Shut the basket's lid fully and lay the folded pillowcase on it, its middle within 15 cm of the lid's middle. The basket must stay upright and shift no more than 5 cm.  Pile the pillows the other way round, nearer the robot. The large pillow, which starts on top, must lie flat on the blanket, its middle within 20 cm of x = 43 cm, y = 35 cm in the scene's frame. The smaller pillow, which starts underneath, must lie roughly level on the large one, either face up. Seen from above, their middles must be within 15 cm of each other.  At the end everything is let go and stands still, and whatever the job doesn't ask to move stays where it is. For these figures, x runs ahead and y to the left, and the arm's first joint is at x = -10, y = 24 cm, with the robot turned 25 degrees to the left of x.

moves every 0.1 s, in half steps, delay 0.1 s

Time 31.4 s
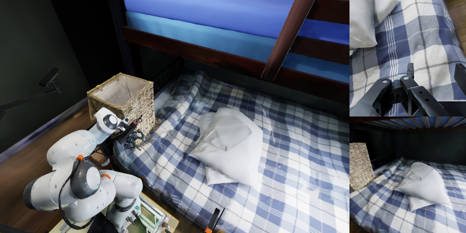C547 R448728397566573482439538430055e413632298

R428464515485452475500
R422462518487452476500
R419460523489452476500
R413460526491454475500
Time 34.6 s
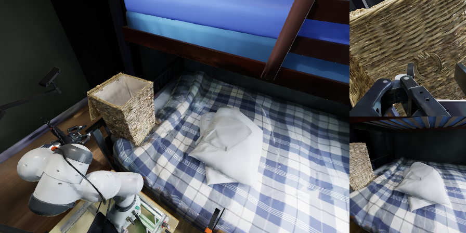C547 R361707420550514586578535449055e410630304

R419482531506472489500
R440486525505480493500
R447488521503484493500
R451490520503484495500
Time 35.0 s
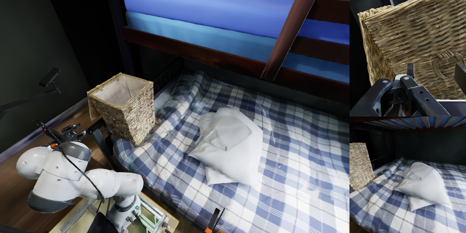C547 R352705423539509592586532460055e408630306

R453490520503484495500
R457490519501486496500
R463490518501488496500
R464490516502490498500
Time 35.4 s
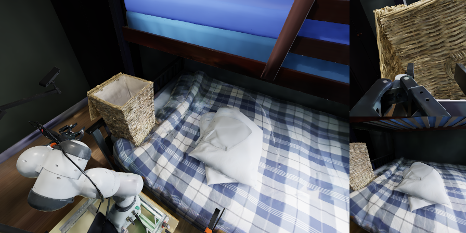C547 R347704424533507594589530467055e408630308

R464490516502490498500
R466490515501490496500
R467492517502490498500
R475492515500492498500
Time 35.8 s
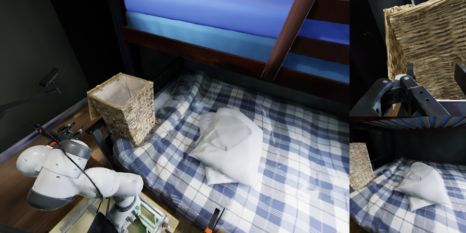C547 R344703425529505596591529471055e407630308

R480494512
R484494511
R486492511
R486492511
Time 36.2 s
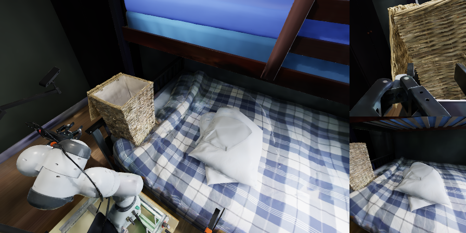C547 R342703426527505596592528473055e407630308

R486492511
R490494510
R493496507
R496500503
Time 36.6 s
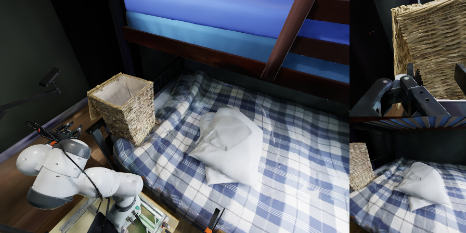C547 R341702427526505596592529474055e407630309

hold
hold
hold
hold
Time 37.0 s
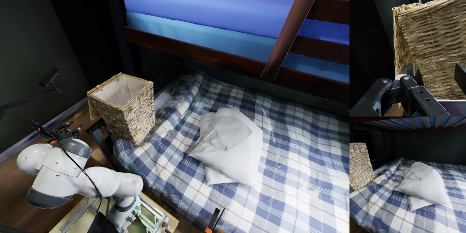C547 R341702427526505596592528474055e407630309

hold
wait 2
R491512524502502500500
R480526549
R469536570500506502500
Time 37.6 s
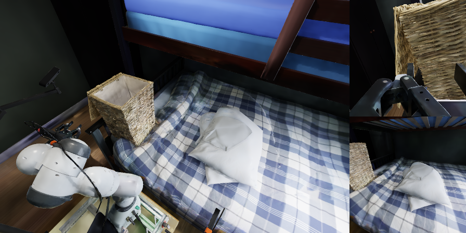C547 R340703428525504597593527475055e405630311

R466542583497508507500
R465538587498508509500
R460534584502506508500
R457538580505504505500
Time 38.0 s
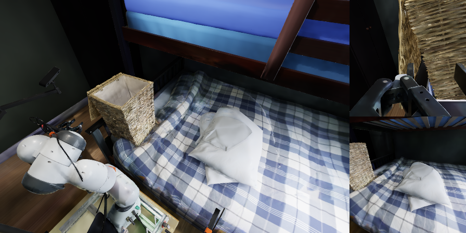C547 R336709440528507596592526471055e395632320

R456542574507506503500
R456546572509508502500
R454548575509508502500
R451548578508508500500
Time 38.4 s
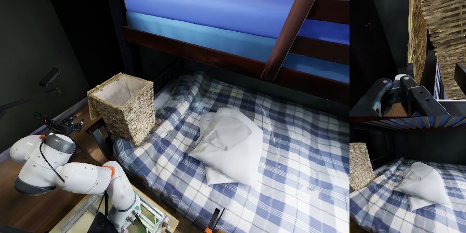C547 R331715452529508595592526470055e382639321

R451546580509506502500
R458544584507506503500
R465542589506506501500
R473534577507506503500
